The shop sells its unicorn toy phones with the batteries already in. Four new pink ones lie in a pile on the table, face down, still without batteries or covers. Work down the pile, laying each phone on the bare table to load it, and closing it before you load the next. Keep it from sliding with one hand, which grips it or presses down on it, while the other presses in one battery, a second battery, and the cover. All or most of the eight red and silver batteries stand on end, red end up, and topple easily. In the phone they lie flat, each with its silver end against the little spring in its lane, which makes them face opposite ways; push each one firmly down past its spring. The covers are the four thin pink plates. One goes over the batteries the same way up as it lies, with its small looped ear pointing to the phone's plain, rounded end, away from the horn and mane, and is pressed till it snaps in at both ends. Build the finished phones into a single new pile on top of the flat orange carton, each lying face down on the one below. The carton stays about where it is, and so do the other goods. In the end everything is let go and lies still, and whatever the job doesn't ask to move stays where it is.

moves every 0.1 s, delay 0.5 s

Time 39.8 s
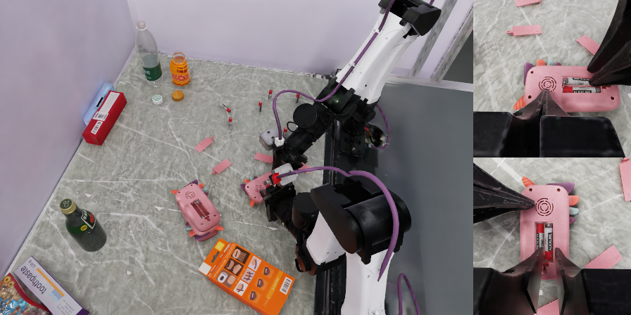C554 R525704383436568464448498586017 L517704373450523584586501551000

R515505511519500466500 L501505498
R513504510515500471500 L501505498
R511503509512501476500 L501505498
R509502508508501482500 L501505498
R506501505505501488500 L501505498
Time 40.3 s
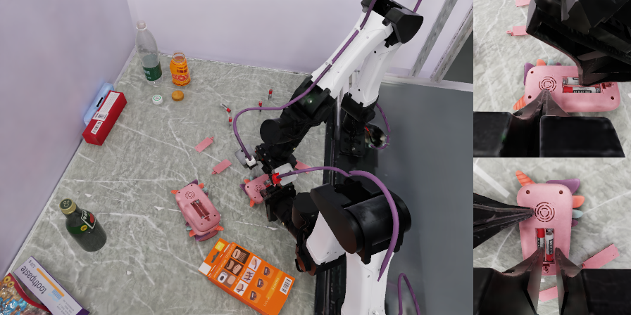C554 R523704381463591480448497585017 L517704373450523584586501551000

R508501506503501491500 L501505498
R510501507502501492500 L501505498
R511501508501501493500 L501505498
R511501508501501493500 L501505497
R510501508501501493500 L501505498
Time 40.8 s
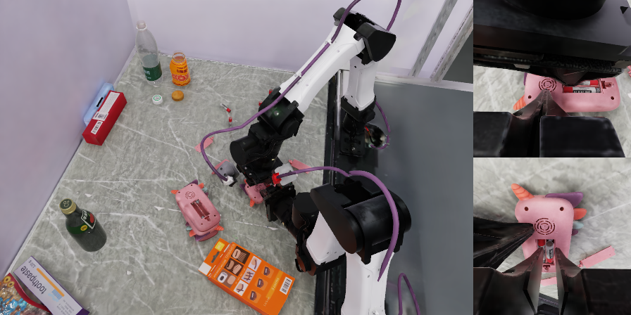C554 R520705379484599494448497585017 L517704373450523584586501551000

R510501508501501493500 L501505498
R509501507501500494500 L501505498
R507501504501500496500 L501505498
R504500502 L501505498
L501505498
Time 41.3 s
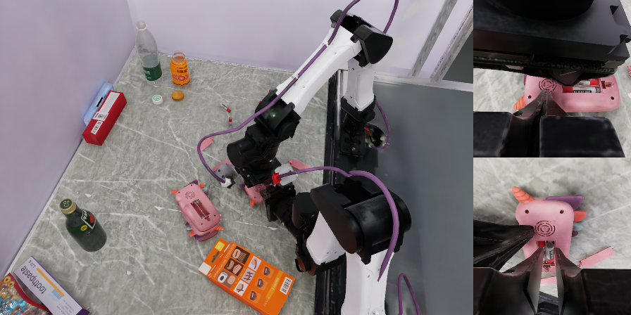C554 R519705379486599495448497585017 L517704373450523584586501551000

L501505498
L501505498
L501505498
R498501498499500501484 L501505498
R497502497499500502484 L501505498
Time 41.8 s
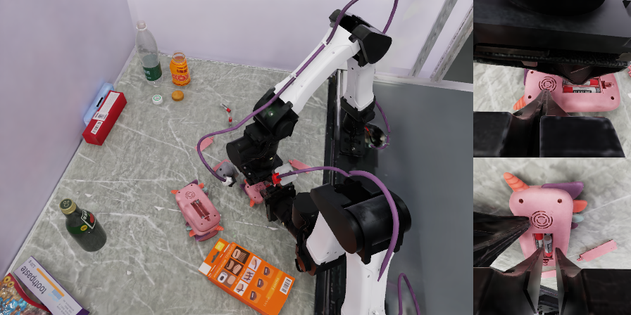C554 R522705381492600496448499586017 L517704373450523584586501551000

R496506497499500502491 L501505498
R496510497 L501505498
R497512498 L501505498
R500513500 L501505498
R503513501 L501505498
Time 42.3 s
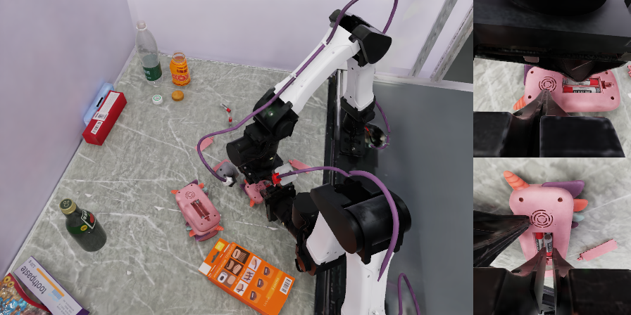C554 R522705381492600496448499585005 L517704373450523584586501551000

R505514503 L501505498
R505515503 L501505498
R506514504500500499500 L501505498
R506512504 L501505498
R507512504 L501505498
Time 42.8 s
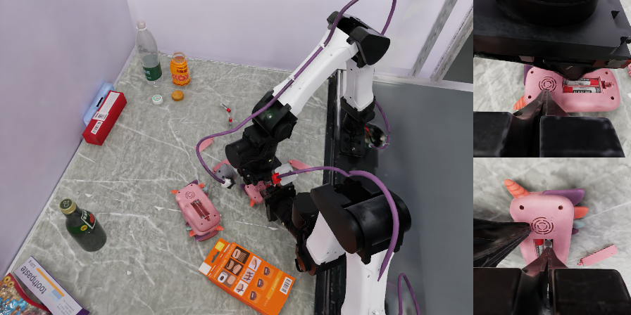C554 R521707380491599496448499585000 L517704373450523584586501551000

R507512504 L501505498
R507512504 L501504498
R507512504 L501505498
R507512505 L501504498
R507512504 L501504498
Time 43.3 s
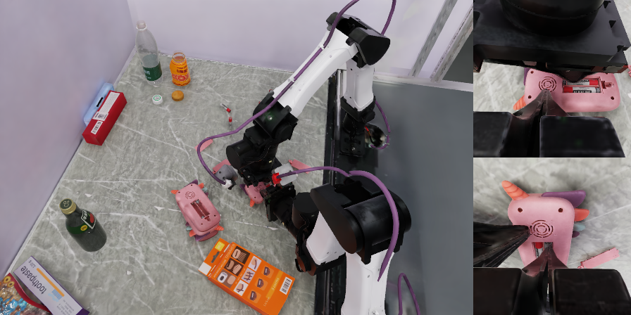C554 R521708381490599495448499585000 L517704373450523584586501551000

R507512504 L501504498
R507512504 L501504498
R507512504 L501504498
R507512504 L501504498
R507512505 L501505498
R507512505 L501504498
R507512504 L501504498
R507512504 L501504498
R510508507502500497500 L501505498
R513504509503500496500 L501504498
R513494509503500496500 L501504498
R514484510504499495500 L501504498
R507477509502498497500 L501505498
R498472506500496500500 L501504498
R480474509496492505500 L501504498
R468478515494488508500 L501504498
R454483528494486509500 L501504498
R443486535493485511500 L501504498
R435489538493486511500 L501505498
R433495538493486510500 L501505498
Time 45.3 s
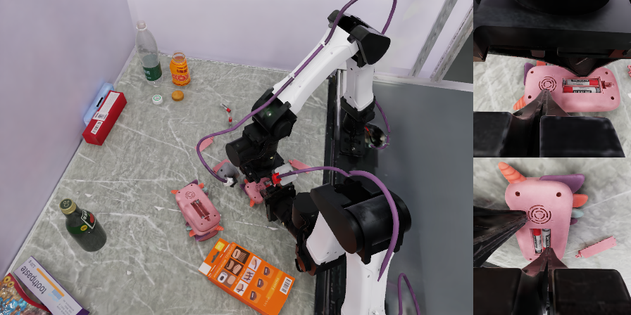C554 R522705383495600498446499584000 L517704373450523584586501551000

R434504537494487508500 L501504498
R436508536494487508500 L501504498
R442509531494489508500 L501504498
R447508527495491508500 L501504498
R460508517496494507500 L501504498
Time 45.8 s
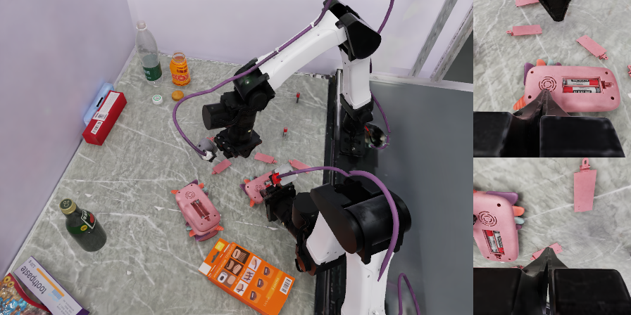C554 R504699396486599490438500579000 L517704373450523584586501551000

R470509510496496506500 L501504498
R483507504497497504500 L501504498
R488505501497498503500 L501505498
R490501499498499504500 L501504498
R491499498498499504500 L501504498
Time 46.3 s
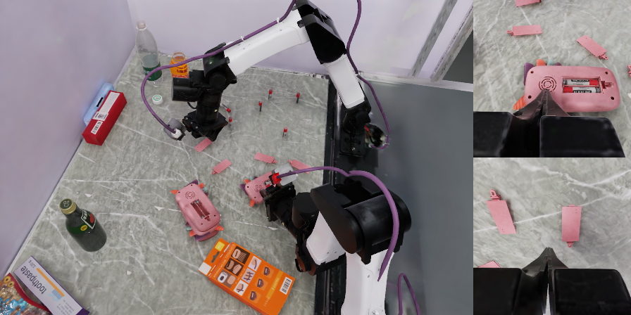C554 R482703412481597483432500574000 L517704373450523584586501551000

R492498497498500504500 L501504498
R493498497498500503500 L501504498
R493499497498500503500 L501504498
R494499497498500503500 L501504498
R494499498 L501504498
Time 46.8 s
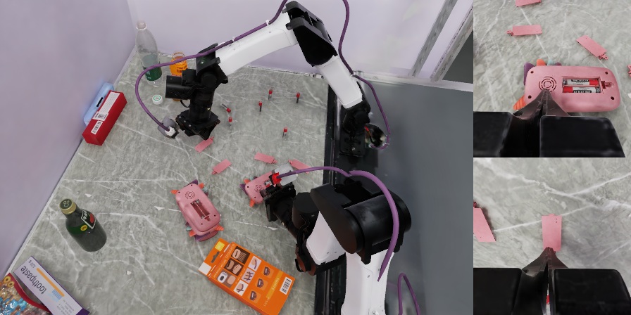C554 R477706415481596482431500572000 L517704373450523584586501551000

R496499498 L501504498
R498499499 L501504498
L501505498
L501504498
L501504498
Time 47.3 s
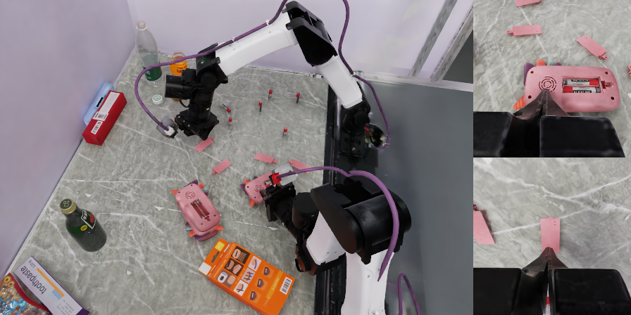C554 R476706415479596481431499572000 L517704373450523584586501551000

L501504498
R499501500500500500540 L501504498
R498503500500500501540 L501504498
R497507498500499501534 L501504498
R496511496 L501504498
R498515496 L501504498
R500519496 L501505498
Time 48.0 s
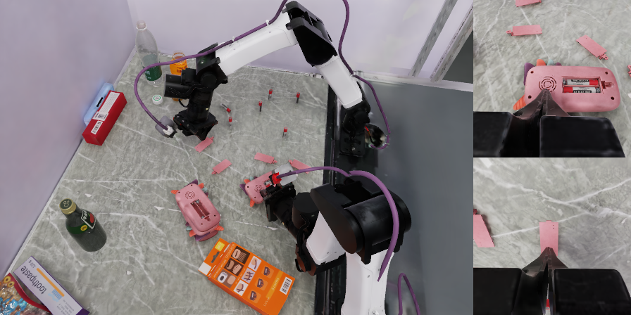C554 R475706414478595480431499572000 L517704373450523584586501551000

R502518496 L501505498
R504516496501498498500 L501504498
R506514496501498497500 L501504498
R507513496501498496500 L501504498
R507511497501499497500 L501504498
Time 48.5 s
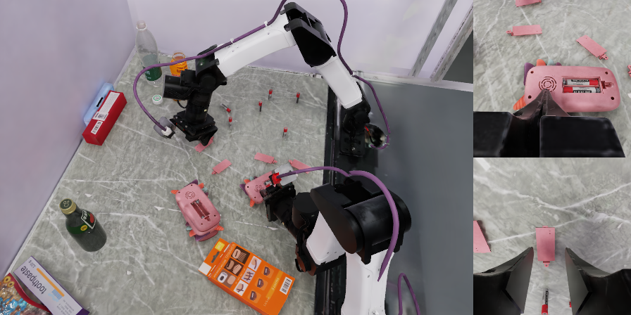C554 R473707414476595480431498572041 L517704373450523584586501551000

R507509497501499497500 L501505498
R506507497 L501505498
R506507497 L501504498
R506507497 L501504498
R506506498 L501504498
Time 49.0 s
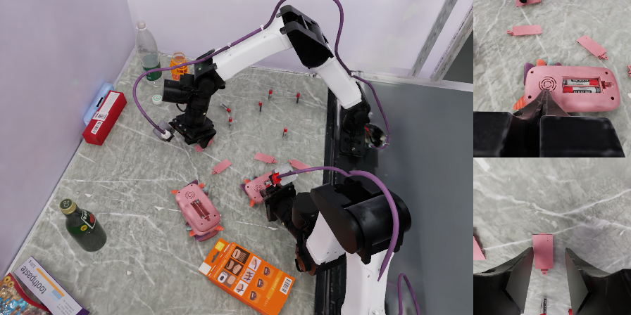C554 R472710414476595480431498572041 L517704373450523584586501551000

R506506499 L501504498
R505504499 L501504498
R503502499 L501505498
L501504498
L501504498
L501504498
L501505498
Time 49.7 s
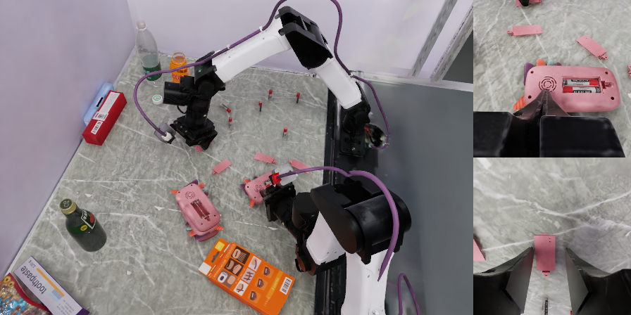C554 R474712414478595480430499572041 L517704373450523584586501551000

R500500501500500500478 L501504498
R500500501500500500478 L501504498
R500500501500500500484 L501504498
L501504498
L501504498
L501504498
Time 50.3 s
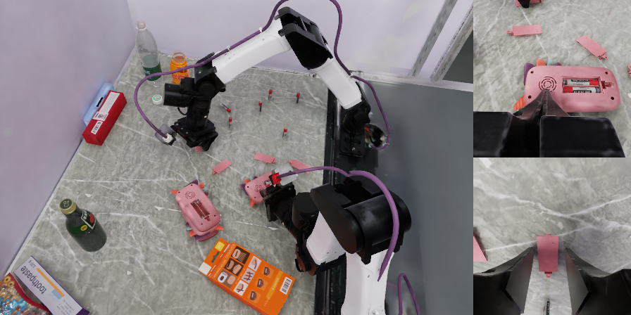C554 R474712414478595480430499571038 L517704373450523584586501551000

R502495501500500499506 L501504498
R505490501500500498500 L501504498
R505483498500502500500 L501504498
R505475495500504501500 L501505498
R518469484498509503500 L501504498
R530464473497513505500 L501504498
R545461462496515507500 L501504498
R546459456496516509500 L501504498
R548464455496517509500 L501504498
R549471456496517508500 L501504498
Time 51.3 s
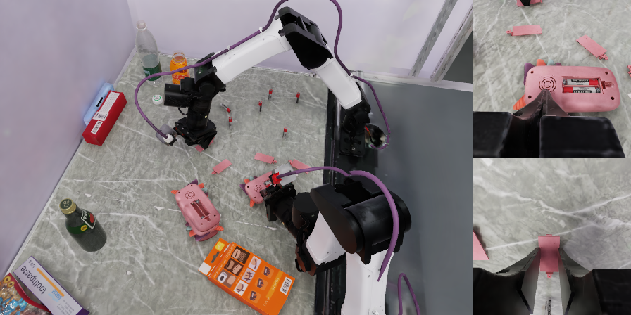C554 R476712413479596480431500572023 L517704373450523584586501551000

R550477457496516508500 L501505498
R550481457496515508500 L501504498
R541486461495512508500 L501505498
R532491466495510508500 L501504498
R518498476496508507500 L501504498
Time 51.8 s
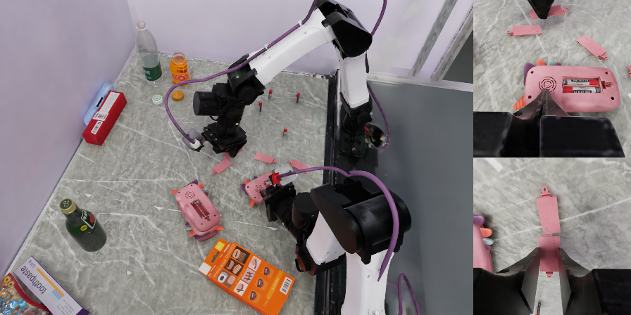C554 R498703398477596481439501580023 L517704373450523584586501551000

R510502483497506506500 L501505498
R503501490497505505500 L501504498
R500499494498503505500 L501504498
R497495495497503505500 L501504498
R494492495497502505500 L501504498
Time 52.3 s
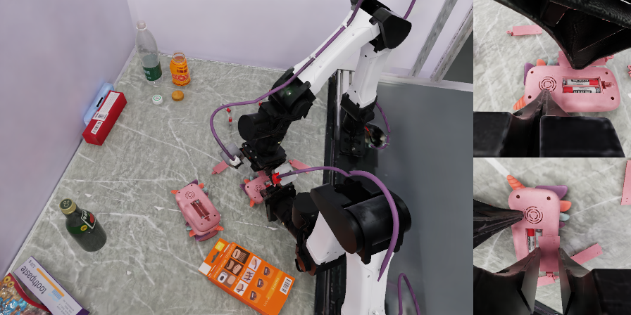C554 R520701383473595482445500583023 L517704373450523584586501551000

R493490495497502505500 L501505498
R492489495497502505500 L501504498
R493489496497502505500 L501504498
R493489496497502505500 L501504498
R493490496498502505500 L501504498
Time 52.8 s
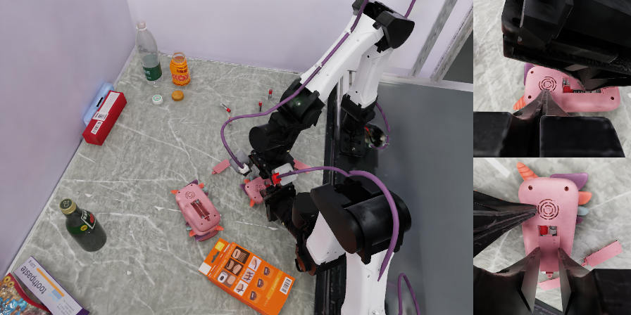C554 R524705381473595483447500585024 L517704373450523584586501551000

R495493497499501503500 L501504498
R497497498 L501504498
R498499499 L501505498
R498499499 L501504498
R498499499 L501504498
R498499498 L501504498
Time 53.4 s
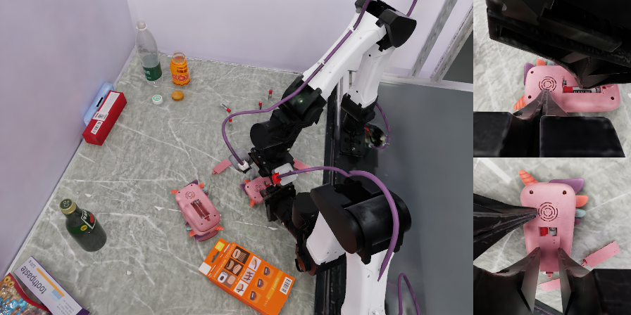C554 R523703380469593482448500585024 L517704373450523584586501551000

R499499498 L501504498
L501504498
L501505498
L501504498
L501504498
L501504498
R500503500500500500500 L501504498
R499504500 L501504498
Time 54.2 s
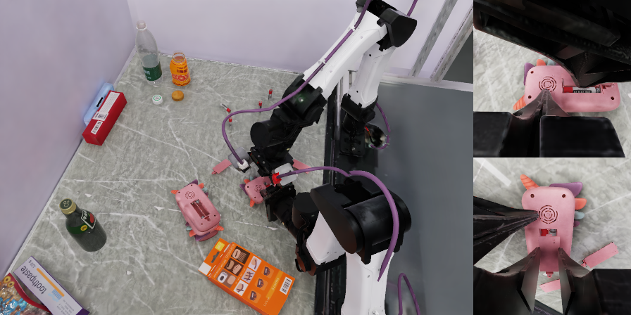C554 R522702380468593482448499586024 L517704373450523584586501551000

R499506500 L501504498
R499509499 L501504498
R500509500 L501504498
R501510501 L501504498
R503509502 L501504498
R505510504 L501504498
R506510505 L501504498
R505509505 L501504498
R505508504 L501504498
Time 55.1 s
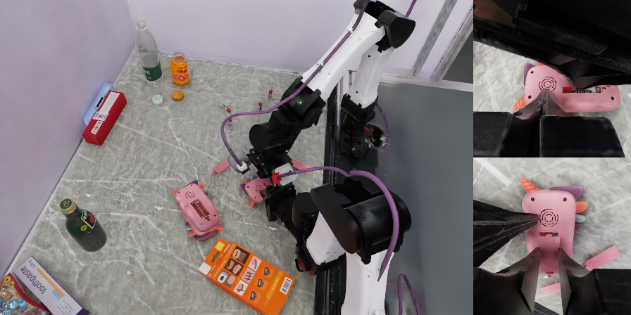C554 R522703379468593481448499585024 L517704373450523584586501551000

R505508504 L501505498
R504507504 L501504498
R502504502 L501504498
L501504498
L501504498
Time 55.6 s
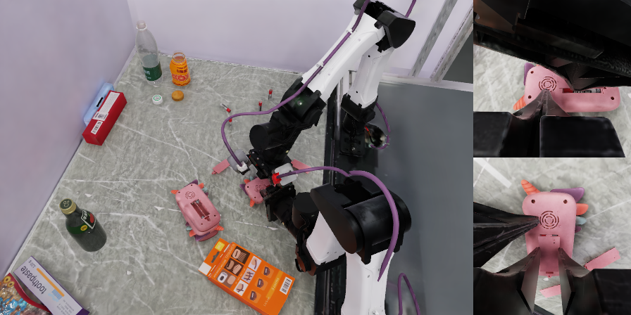C554 R521704379467593481448499585024 L517704373450523584586501551000

L501504498
L501504498
L501504498
L501504498
L501504498
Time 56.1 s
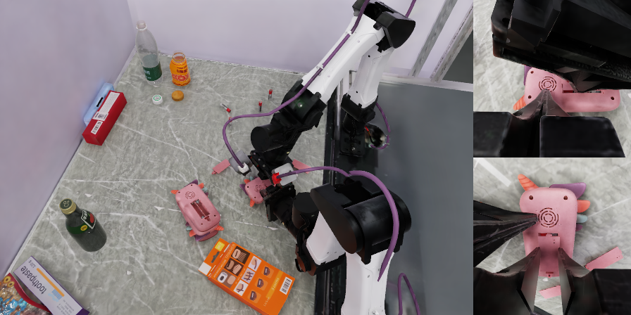C554 R522705379468593481448499585024 L517704373450523584586501551000

R501500501501501499514 L501504498
R501500501500501499510 L501504498
R501500501500500499507 L501504498
L501504498
L501504498
L501504498
R508500505504500494500 L501504498
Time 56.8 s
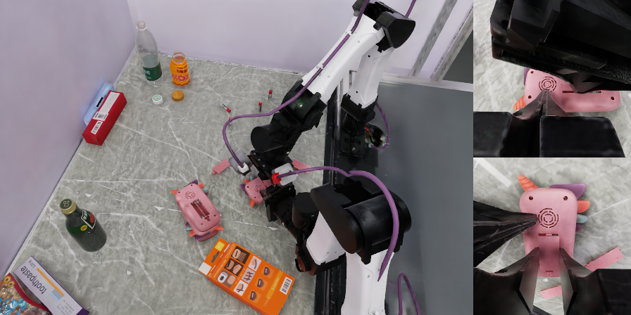C554 R522705379468593481448499586030 L517704373450523584586501551000

R514500510508500488500 L501504498
R513496509509500485500 L501505498
R506490504508500485500 L501504498
R499488498504500491500 L501504498
R495490495502500495500 L501504498
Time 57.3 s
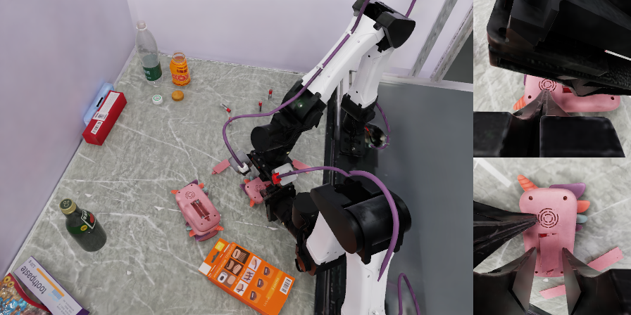C554 R523705380468593482449499586034 L517704373450523584586501551000

R498493497 L501505498
R498494498 L501505498
R498495498 L501504498
R498495497 L501504498
R497495497 L501504498
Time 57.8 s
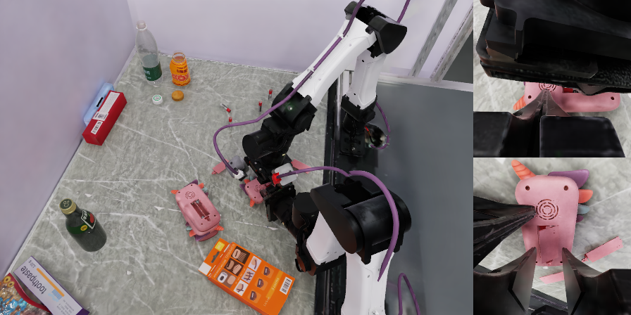C554 R525705381481598491448498586034 L517704373450523584586501551000

R497494497 L501504498
R497495497 L501504498
R499497498 L501504498
L501504498
L501504498
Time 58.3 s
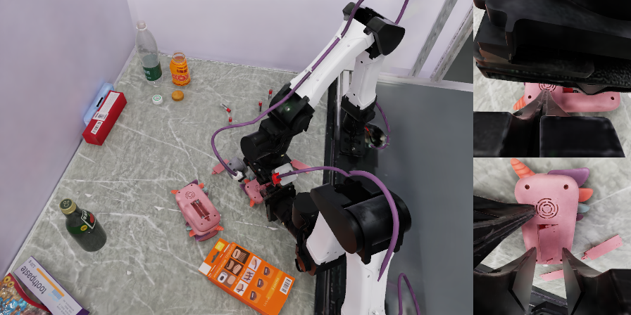C554 R525705381483598492448498586034 L517704373450523584586501551000

L501504498
L501504498
L501504498
R499500500499500500478 L501504498
R499500500499500500478 L501504498
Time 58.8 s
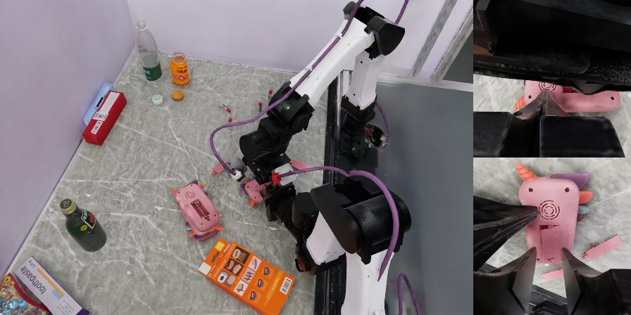C554 R524703380483598491448499586034 L517704373450523584586501551000

R499500500500500500484 L501504498
L501504498
L501504498
L501505498
L501504498
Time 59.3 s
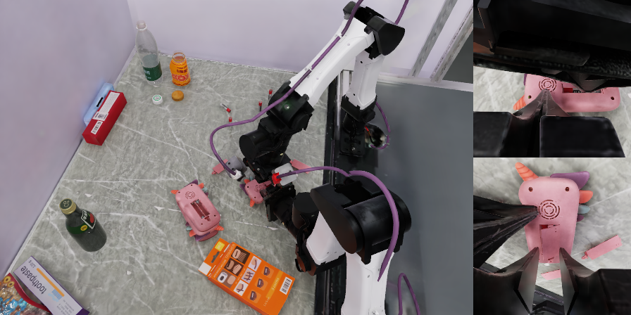C554 R524703380483598491449499586020 L517704373450523584586501551000

R498501498499499501500 L501505497
R497503498 L501504498
R496507498 L501505498
R496511498499499502500 L501504498
R497513498 L501504498
R499514500 L501504498
R503516503 L501505498
R505516504 L501504498
R506516505 L501504498
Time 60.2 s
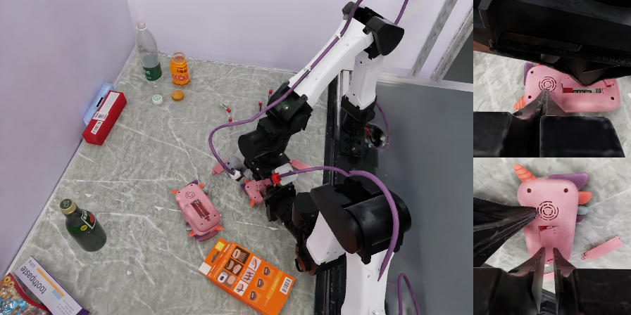C554 R524704380483598491449499586012 L517704373450523584586501551000

R507515506501499498500 L501504498
R507513506 L501504498
R508513507502499498500 L501505498
R508513507502499498500 L501505498
R508513507502499498500 L501504498
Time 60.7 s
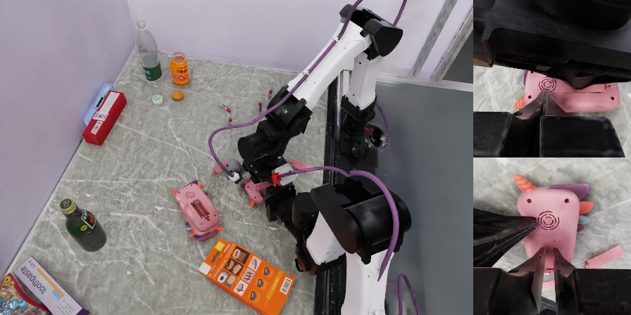C554 R523706379481598489449500586012 L517704373450523584586501551000

R508513507502499498500 L501504497
R508513507502499498500 L501504498
R508513507502499498500 L501505498
R508513507502499498500 L501504498
R508513507502499498500 L501504498
R508513507502499498500 L501504498
R508513507502499498500 L501505498
R508513507502499498500 L501504498
R508513507502499498500 L501504498
R508513507502499498500 L501504498
R508513507502499498500 L501504498
R512509509503499496500 L501504498
R515506512504499495500 L501504498
R514495512504498495500 L501504498
R514484511504498495500 L501504498
R507476508500494500500 L501504498
R499469504495491506500 L501504498
R498465515485482519500 L501504498
R503465529478475528500 L501504498
R519475550475472530500 L502506495496500498500
R524479555474471531500 L502508493493500497500
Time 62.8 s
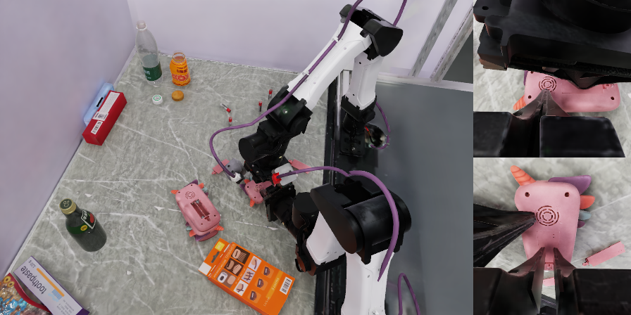C554 R525706381484598491448499586012 L517704373450523584586501551000

R522487546476473527500 L500503490491497496500
R523494536480474523500 L498498487491494495500
R520497526483475520500 L496498484490485493500
R521500523485477518500 L493498484491477492500
R519502522486481517500 L493497488492472493500
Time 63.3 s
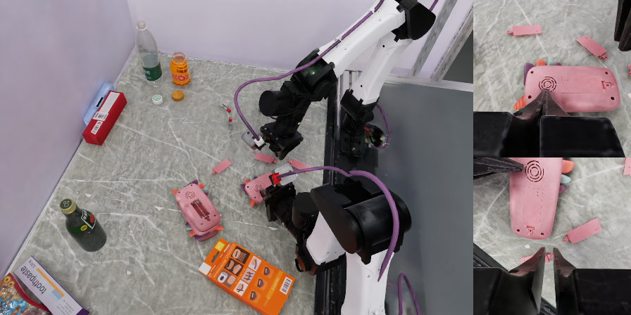C554 R529696395467589470435502576012 L517704373450523584586501551000

R516503520487483518500 L493494491493471493500
R514509514488487513500 L493489494496471494500
R512514510489490509500 L490471506504471497500
R509512503491494505500 L491470507505472497500
R507508500492498503500 L492468510507473498500
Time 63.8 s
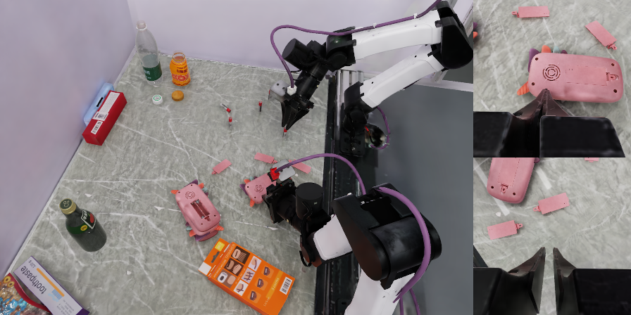C554 R534691416449569448426496568012 L518705369445539574581502559000

R504502496494498503500 L492467512508474498500
R504500493494498503500 L492466515509475499500
R504499490494498502500 L492468516510476499500
R503497490495499502500 L492472515509476499500
R503497490495499502500 L493474515509476499500
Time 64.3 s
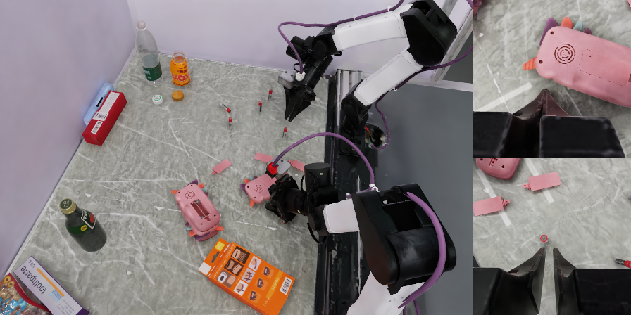C554 R537697427447560440424498565012 L520710364432558546561510579000

R503497490495499502500 L494474517509476499500
R503498491495499501500 L494475518511475498500
R504500492496499500500 L495476517512474498500
R503501495 L495478517513472497500
R502501497 L496479517513471496500
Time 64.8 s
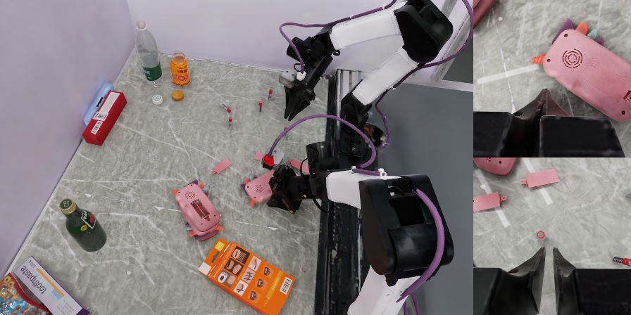C554 R537697428446559439423497564012 L521706364427565523540513591000

L498480518513469494500
L501482519513468492500
L501485519513466490500
L501487519513465489500
L499489521514466490500
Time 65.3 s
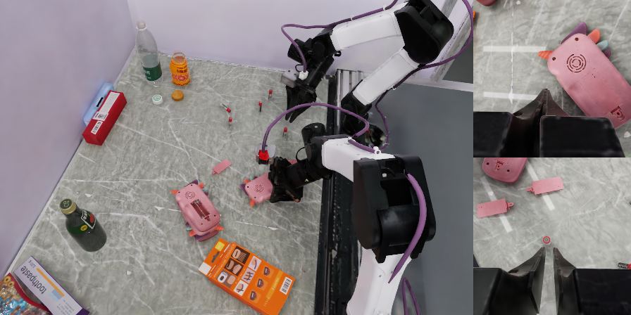C554 R538696425446555436423498564012 L523703366429571499514516598000

L498489524515468491500
L496490527517472493500
L493491528518476494500
L490492527517483497500
L487492528517489500500
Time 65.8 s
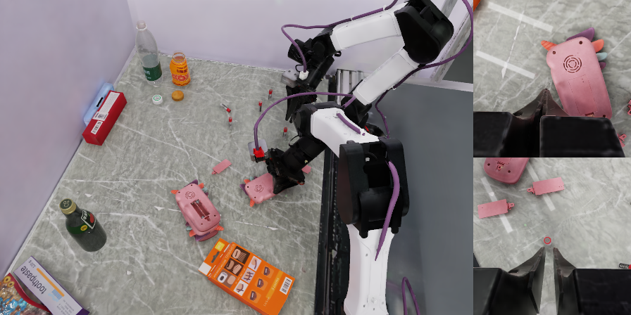C554 R538696425446555436423499564012 L525700370442578476480515597000

L488492527515493502500
L489492526514496503500
L489492525514497503500
L489493524514498503500
L489493524514498503500
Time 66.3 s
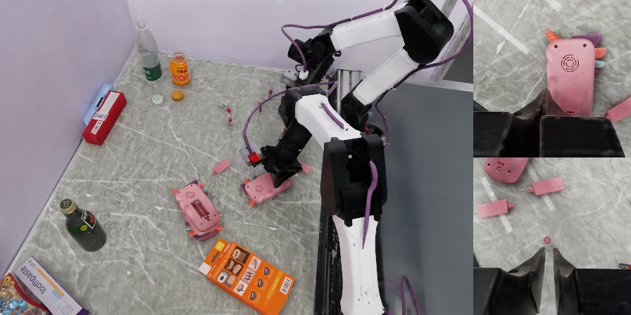C554 R538696425446555436423499564012 L525700373458584466454513588000

L488493524514498504500
L489493524513498504500
L490493523513499504500
L493493520511500503500
L495494515508500502500
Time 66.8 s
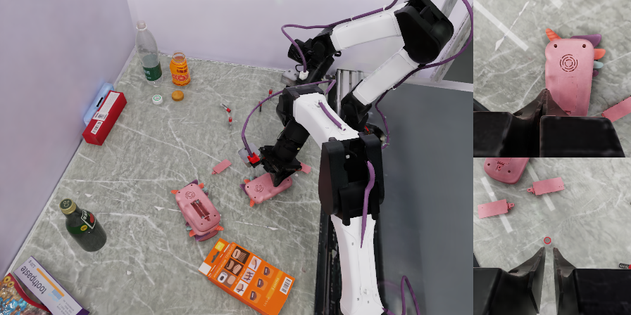C554 R538696425446555436423499564012 L525699374460585465452513587000

L497494510506500502500
L498493506504500501500
L499494503
L500495500
L500498499
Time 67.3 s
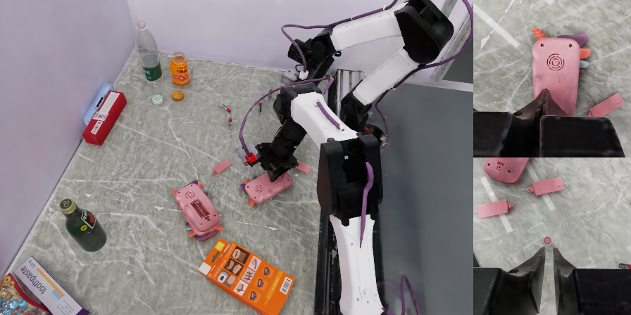C554 R538696425446555436423499564012 L523699378459586471450506586000

hold
hold
L500501498
hold
hold
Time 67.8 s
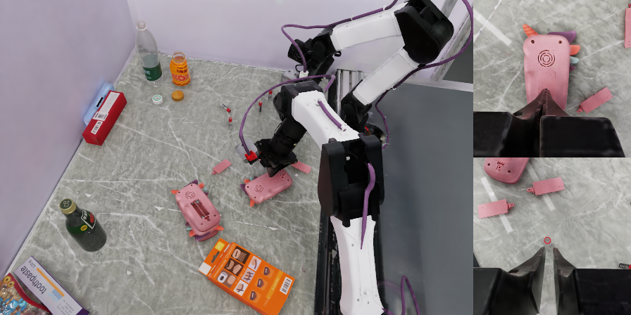C554 R538696425446555436423499564012 L523698380458587475450501586000

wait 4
L500503500500501500540
L500505502500501500540
L499509503501500501540
L499514504501500501540
L499519503501500501540
L499523501500501500529
L499525500500501500508
L499525500
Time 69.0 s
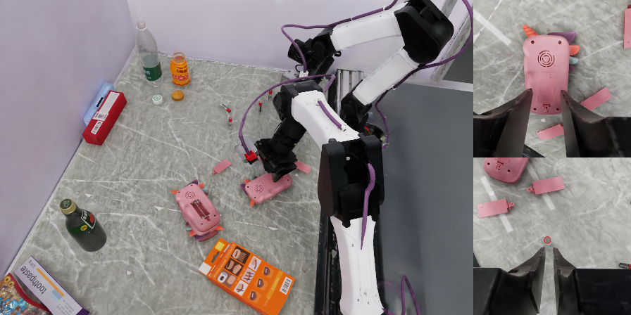C554 R538697425446555436423499564012 L522698380458587475450500586040

L499524500
L499522500499500500500
L499519500
L499519498
L500519496497501500500
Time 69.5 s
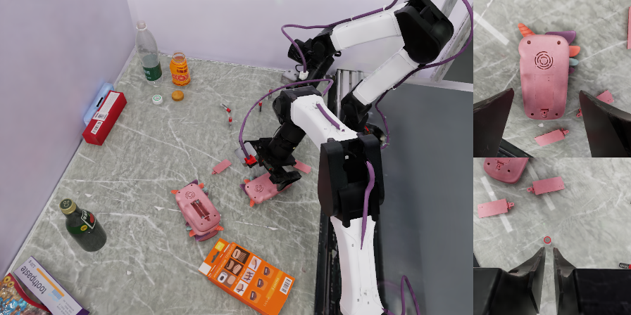C554 R538697425446555436423499564012 L522702380458588476450499586085

L501519494496501499500
L500516496496501500500
L500516496496501500500
L500516496496501500500
L500516496497501500500
